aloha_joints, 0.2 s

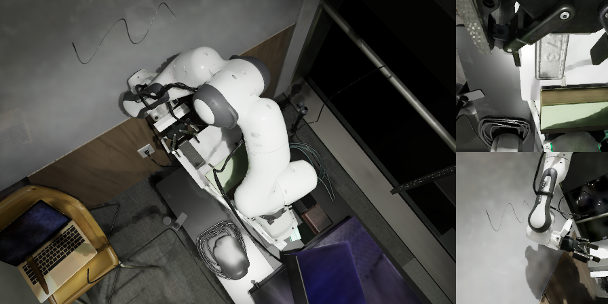R joints -10 34 26 -115 -3 92 16, 332 127 116, -82 -7 -57, 9 -100 -1, 89. Camera -71 216 1308, 25 -17 -95, -56 -83 0
[-0.172, 0.589, 0.451, -2.007, -0.050, 1.604, 0.273, 1.00]

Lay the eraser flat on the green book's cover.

[-0.159, 0.625, 0.435, -2.000, -0.064, 1.635, 0.277, 1.00]
